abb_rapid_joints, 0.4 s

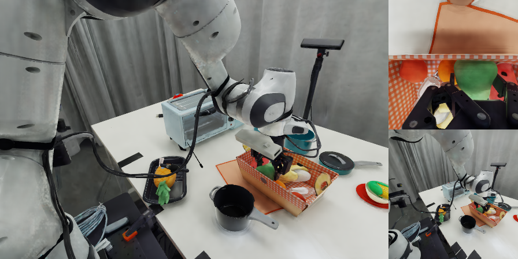R joints -7 25 2 -119 -2 146 -1, 584 -50 75, 0 0 -100, 4 100 0, 66. Camera 111 -339 557, 48 72 -50, 80 -59 -9
MoveAbsJ [-7.2,25.4,2.5,-119.4,-2.1,146.0,-1.0], vmax, fine, tool0;
g_MoveTo 66.3;

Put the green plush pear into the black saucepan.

MoveAbsJ [-7.6,24.8,2.8,-119.2,-1.5,145.0,-1.6], vmax, fine, tool0;
g_MoveTo 7.4;
